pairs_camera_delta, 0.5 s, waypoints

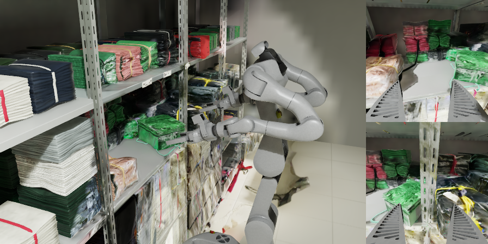R 135 -90 2120, -86 20 47, 39 -32 86, 119. L -40 85 1727, -79 19 58, 52 -27 81, 119. Camera 870, 0 -94 -34

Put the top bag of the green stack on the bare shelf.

L: position x=+5 y=-9 z=+106 rotation rx=-25.0 ry=+16.9 rz=+26.0 grip=-4
